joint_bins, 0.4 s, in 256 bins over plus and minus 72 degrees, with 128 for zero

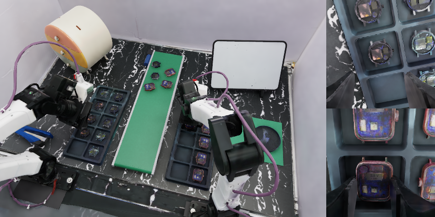R joints 29 100 58 -23 14 27, 332 -151 25, 49 -1 -87, -1 -100 1, 35. L joints -17 54 41 -49 -2 -3, 195 248 98, 47 -10 -88, -22 -98 -1, 54. Camera -192 -159 888, 54 13 -83, 23 -97 0

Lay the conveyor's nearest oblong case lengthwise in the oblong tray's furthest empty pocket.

128 128 128 128 128 128 144 128 128 128 128 128 128 155
